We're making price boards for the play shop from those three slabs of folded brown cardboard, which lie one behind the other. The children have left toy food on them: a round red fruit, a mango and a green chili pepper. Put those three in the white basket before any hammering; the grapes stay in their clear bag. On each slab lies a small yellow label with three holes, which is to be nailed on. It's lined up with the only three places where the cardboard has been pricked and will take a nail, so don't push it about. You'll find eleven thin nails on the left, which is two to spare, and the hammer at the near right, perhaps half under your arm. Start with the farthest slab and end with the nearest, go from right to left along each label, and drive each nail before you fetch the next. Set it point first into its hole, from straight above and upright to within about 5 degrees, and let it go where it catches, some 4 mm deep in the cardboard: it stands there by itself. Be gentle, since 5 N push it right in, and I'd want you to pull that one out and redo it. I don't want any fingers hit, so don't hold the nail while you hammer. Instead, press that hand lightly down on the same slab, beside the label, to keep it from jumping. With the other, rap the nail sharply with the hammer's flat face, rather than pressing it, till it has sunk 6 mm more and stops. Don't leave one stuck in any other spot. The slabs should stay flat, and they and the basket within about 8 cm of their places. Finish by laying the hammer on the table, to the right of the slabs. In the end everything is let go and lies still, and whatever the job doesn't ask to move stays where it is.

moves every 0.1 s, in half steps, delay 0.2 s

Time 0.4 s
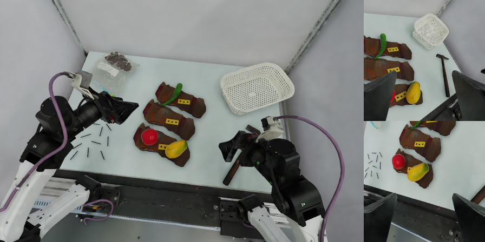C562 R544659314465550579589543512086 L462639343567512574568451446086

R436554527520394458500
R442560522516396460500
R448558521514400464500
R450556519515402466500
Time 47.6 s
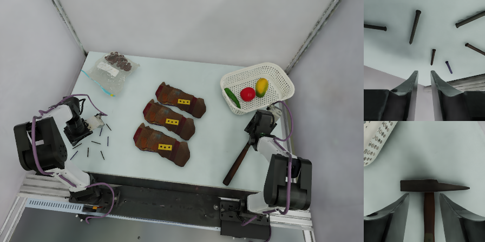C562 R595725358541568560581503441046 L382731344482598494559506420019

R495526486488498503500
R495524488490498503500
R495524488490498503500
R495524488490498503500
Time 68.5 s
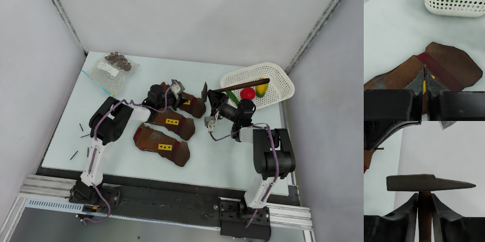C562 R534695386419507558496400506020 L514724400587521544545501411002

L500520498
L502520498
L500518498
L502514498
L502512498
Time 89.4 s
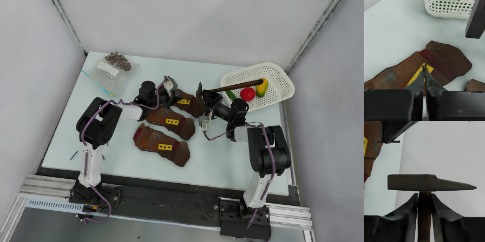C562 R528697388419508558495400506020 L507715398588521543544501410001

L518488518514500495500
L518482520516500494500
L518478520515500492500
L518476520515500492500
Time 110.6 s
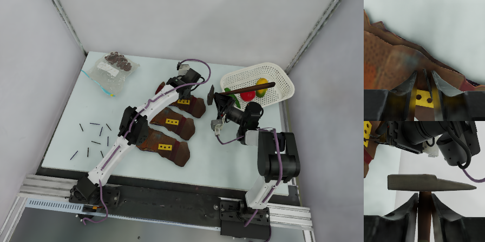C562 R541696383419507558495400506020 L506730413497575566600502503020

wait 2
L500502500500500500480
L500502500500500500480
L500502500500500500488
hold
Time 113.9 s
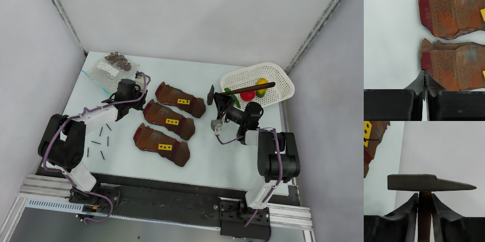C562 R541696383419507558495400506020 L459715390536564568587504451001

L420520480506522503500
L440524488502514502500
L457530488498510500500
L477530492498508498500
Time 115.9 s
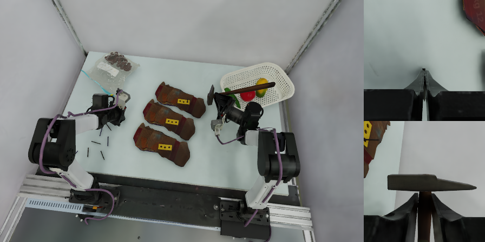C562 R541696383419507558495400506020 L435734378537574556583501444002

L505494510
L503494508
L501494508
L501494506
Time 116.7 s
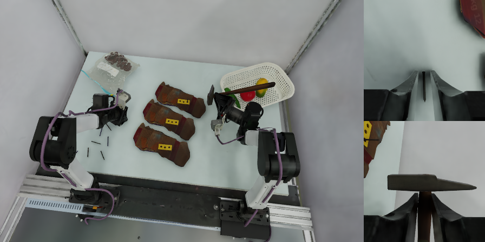C562 R541696383419507558495400506020 L436734379540573556582500442019

hold
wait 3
R494492503 L492504481485498510500
R486484503 L484508463472496517500
R469482511 L474508440447494532500
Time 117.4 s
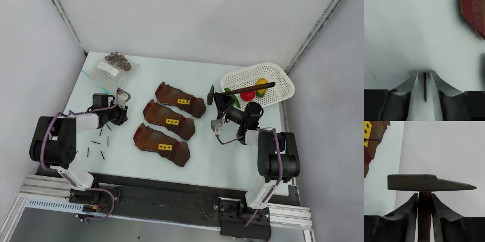C562 R541696383419507558495400506020 L436734379540573556582500442019

R455480517 L465510417424490544500
R444484520 L465502399407492556500
R442494520 L463502379392494563500
R458508518 L466502389396496561500
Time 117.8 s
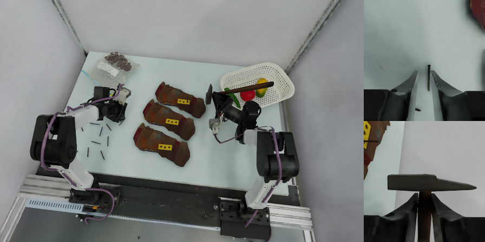C562 R538695384419508558495400506020 L433731379529584545584500446019

R470514517 L470492409403496556500
R482506516 L480490438421498548500
R485492514506502501490 L488488461434500543500
R487480511508500503490 L493496471449502533500
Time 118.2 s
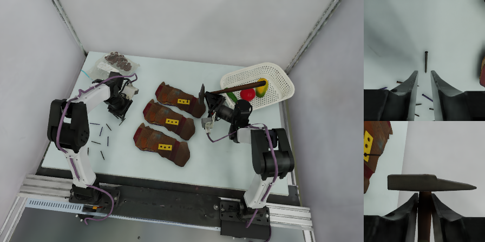C562 R531698386419510557494401509020 L433730376508599510584498446019

R489476509508500503490 L496502478459502528500
R491476507508500503490 L496506478468502521500
R491478507508498501490 L496508480476502519500
R490480505506498501490 L495508474479502514500
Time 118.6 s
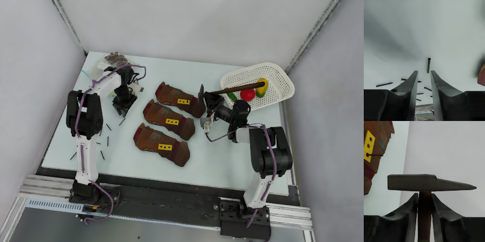C562 R531699386419510558494401509020 L434731381497600494584499446019

R490480505506498501490 L497506470483502512500
R490484503506498501490 L497502470485502510500
R492488501 L495500470487502509500
R496494500 L495498468487502509500
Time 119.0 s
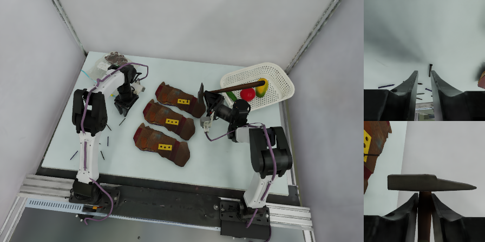C562 R530697387419508558494400507020 L435732383495599490584499446019

L495498468487502509500
L495498468487502509500
L495498468487502509500
L495500470487502507500
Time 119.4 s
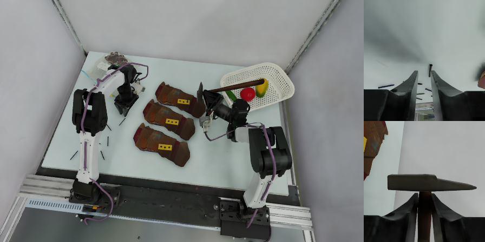C562 R529696387419507558495400505020 L435732383495599490584499446019

L496500476489502507500
L494502484492500505500
L495502492
hold
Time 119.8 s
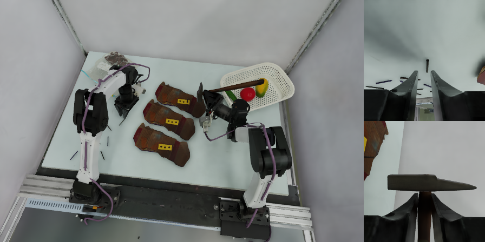C562 R529697387419507558495400505020 L434732379491598485584499445019

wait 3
L500504498
L499506494502502498500
L499510492
L499510494500502498500
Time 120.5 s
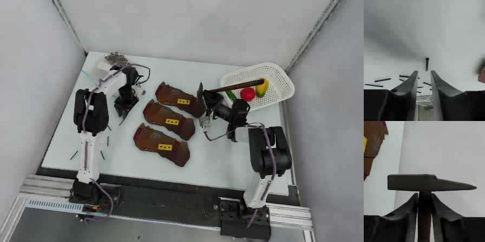C562 R529697387419507558495400505020 L434732378490598483584499446019

L502502504
L503502508
L503504506502502498500
L503506506
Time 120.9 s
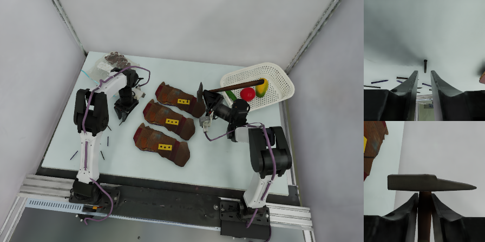C562 R529697387419507558495400505020 L433734377489598481584499446019

L502508504
L502512502
L502514502498502498500
L502516500
L500518498
L502514500498502498500
L502512500
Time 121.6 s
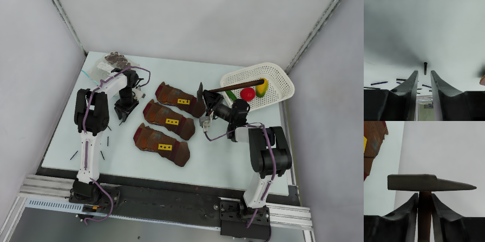C562 R529697387419507558495400505020 L433736376489597480584498446019

L502516500498502498500
L502516498
L502518498496502498500
L502516498
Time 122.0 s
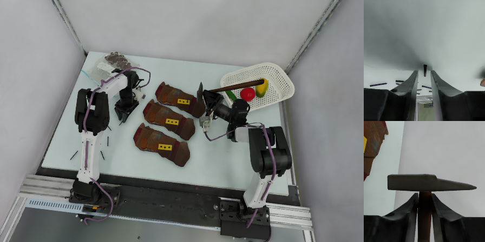C562 R529697387419507558495400505020 L433736376489597479584498446019

L502516498
L502516500
L502518498496502498500
L500522498
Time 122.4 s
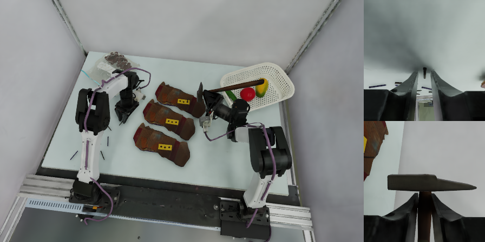C562 R529697387419507558495400505020 L433737376489597478584498446019

L500500500500500500500
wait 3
L500502500500500500481
L500502500500500500481
L500502500500500500488
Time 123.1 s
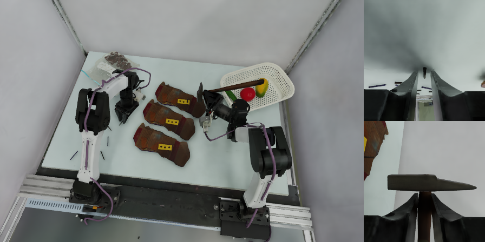C562 R529697387419507558495400505020 L433737375489597478584497446016

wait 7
L501488506504500500500
L503472510510500497500
L504452516516500496500
L504430522521500494500
L520416540535502486500
L536408555544506481500
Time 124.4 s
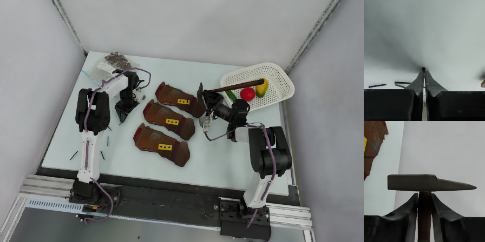C562 R529697387419507558495400505020 L433737376489597478584498446001

L571404581561512468500
L603406598572520458500
L640400612585528445500
L664388626594536436500
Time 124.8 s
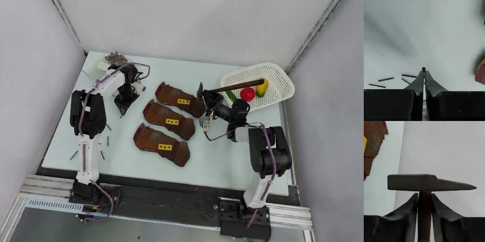C562 R529697387419507558495400505020 L439726384497600501583503444001

L669378619596538432500
L668368611595540430500
L664366592591540428500
L663358580589542427500
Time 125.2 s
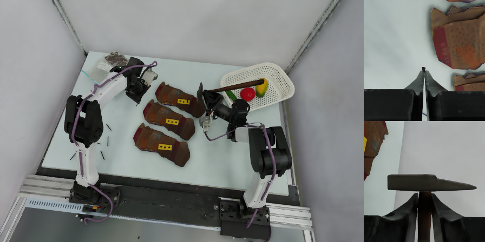C562 R529697387419507558495400505020 L460717396524591534575505434001

L660352566589544425500
L658342554591544422500
L646354535585544423500
L637362518579542424500
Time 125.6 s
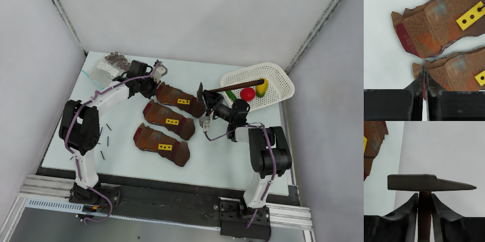C562 R529697387419507558495400505020 L479710402555566552565506424001

L619382506567540429500
L606400499560536434500
L590436495546532443500
L577476490533528452500
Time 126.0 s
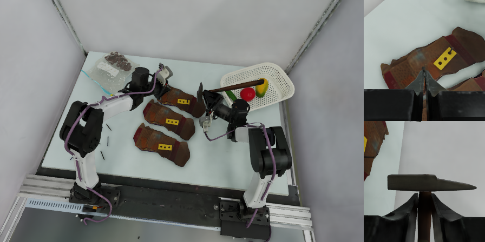C562 R529697387419507558495400505020 L493704403575537555556508417001

L557518488517520468500
L545538491506512481500
L539522492505510487500
L539502492507508491500
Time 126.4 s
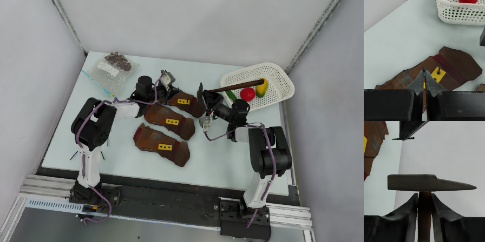C562 R529697387419507558495400505020 L503710402585520549549505413001

L534482495511508491500
L528470501513508491500
L521470506513506491500
L515476509511504493500
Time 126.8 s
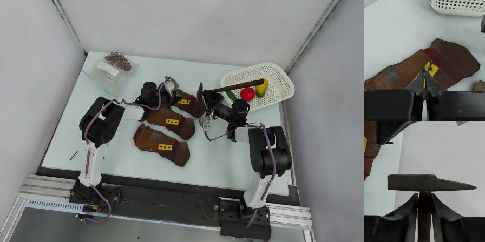C562 R529697387419507558495400505020 L507718400586522546547501412001

L515476511511504493500
L515476511511504493500
L515476511511504493500
L513478509511504493500
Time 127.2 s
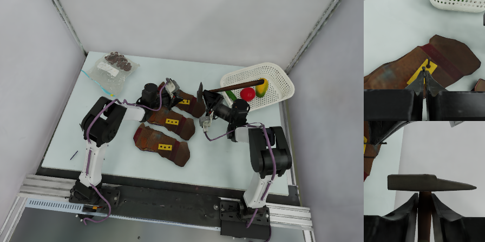C562 R529697387419507558495400505020 L507721399586524545547500412001

L513480507509504493500
L513482507509504493500
L513482505508504495500
L513480505508504495500
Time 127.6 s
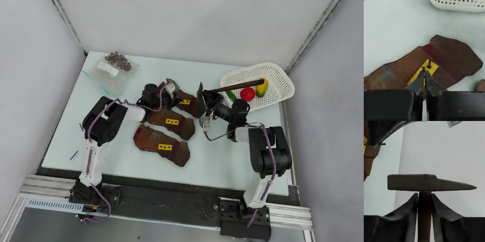C562 R529697387419507558495400505020 L507722400586523546547501412001

L511480505508504495500
L511480505508504495500
L511480505508504495500
L510480503508504495500
L510478503508504495500
L510478503506504495500
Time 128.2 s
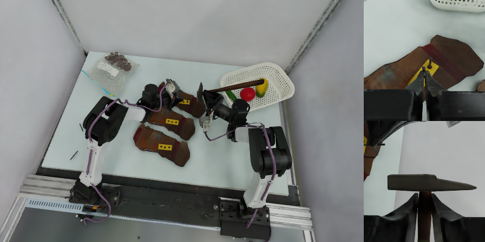C562 R529697387419507558495400505020 L507722400586522546547501412001

L508478503506504495500
L508480503506504495500
L504486502
L502492502
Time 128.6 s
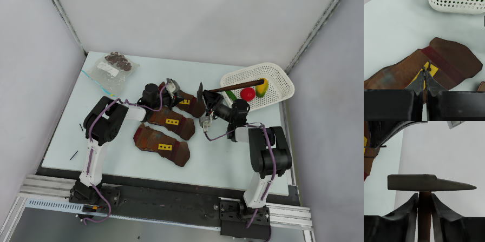C562 R529697387419507558495400505020 L508721400587521545545502411001

L500494502
hold
hold
hold
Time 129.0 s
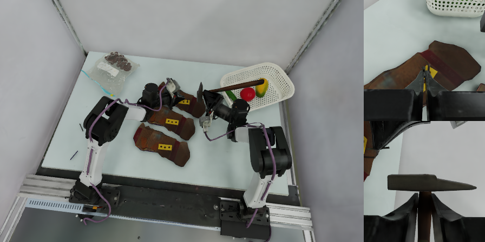C562 R529697387419507558495400505020 L509720400588519544544502410001

hold
L498502502500498502500
L498504502499498506500
L498506502499498508500
L498508502499498510500
L498512500497498512500
L498512498497498512500
L498512498497498514500
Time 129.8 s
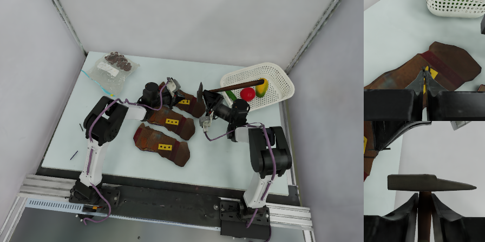C562 R529697387419507558495400505020 L509720401588520544544503410001

L496510498499496514500
L496508500499496512500
L496502500501496508500
L494498503501498506500
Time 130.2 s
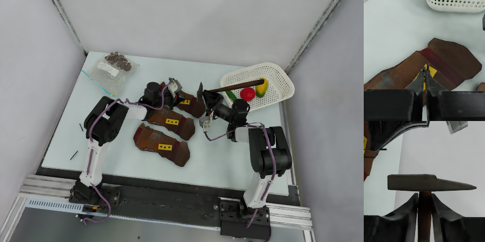C562 R529697387419507558495400505020 L510722400587524543544503410001

L494496503503498506500
L496496502
L496494500
L498492500
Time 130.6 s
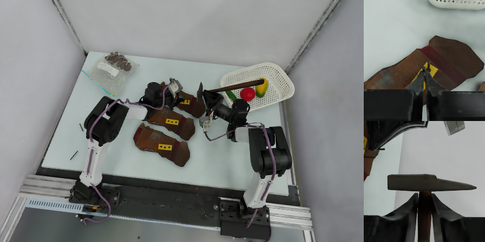C562 R529697387419507558495400505020 L509723400586526544545504411001

L498490498
L500490498
L502486500
L502486500
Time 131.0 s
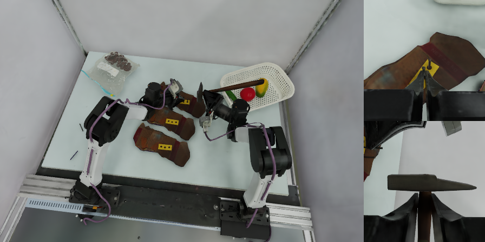C562 R529697387419507558495400505020 L509724400585528544545504411001

L500490502
L500494500
hold
hold
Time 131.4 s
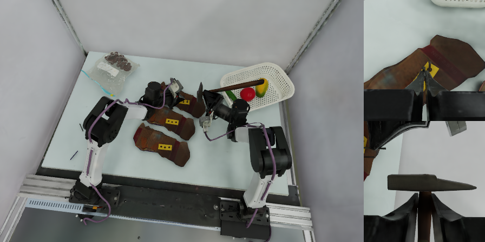C562 R529697387419507558495400505020 L509722400585527545545505411001

hold
L500504500
L500508502498502498500
L500510500
L500514500496502498500
L500518500
L498520500
L498524498494502501500
L500528498
L498528498
L498526498
L500526498
L498526498
L498526498
L498526498
L498524500
L500520500
L500514498
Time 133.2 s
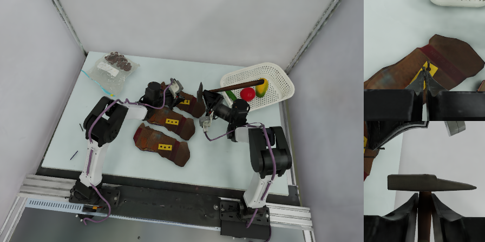C562 R529697387419507558495400505020 L509723400586528544544505410001

L500506500
hold
hold
L500500498500500500525
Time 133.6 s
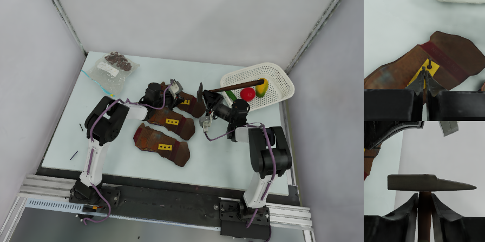C562 R529697387419507558495400505020 L509725400585528544544504410001

L500500498500500500525
L500500498500500500522
hold
hold
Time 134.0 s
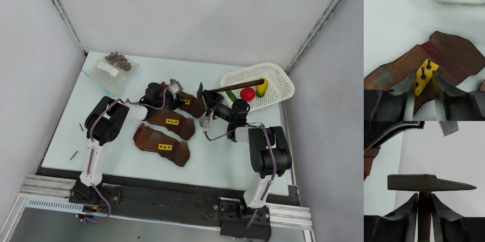C562 R529697387419507558495400505020 L509725400586528543544503410025

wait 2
L498490502
L500480502504500500500
L498462504506500497500
L499446506510500497500
L490432519512506495500
L481418532515510492500
R483500514 L472424545516516494484
R465502528502500502490 L460438558514518497484
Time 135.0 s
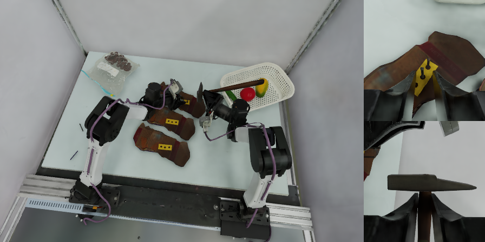C562 R529697387419507558495400505020 L509724400586528542543503410026

R448502540 L459470554508522499487
R438504545503500506490 L462506544502524504500
R440500544505500506490 L472552521493522507500
R446494546505502508490 L480582500485518510500
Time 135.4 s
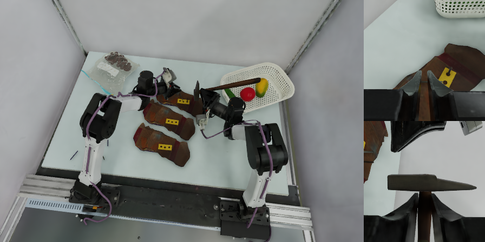C562 R524698391418507557495400505020 L503714411590521539538508408009

R452490545507504507490 L489578489483514510500
R456486543509504507490 L497560488487510507500
R465492534509504507490 L501540490492508505500
R475498527509502505490 L499530492494506503500
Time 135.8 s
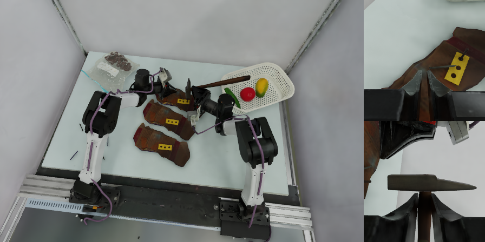C562 R515701397418506556496400506020 L499725413591526531532502405008

R488504515507502505490 L500524496
R493506511506502503490 L500522498
R495494509509502505490 L502514500
R495484507511502505490 L500508500
